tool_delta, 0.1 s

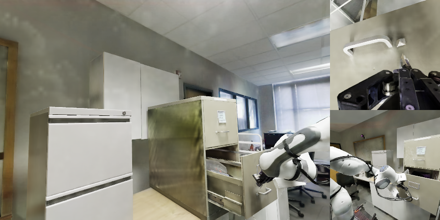R 479 332 866, -12 75 65, -98 0 -19, 0. Camera 605, 0 -8 100, 100 3 0

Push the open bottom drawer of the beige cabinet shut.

R487510510500500502499
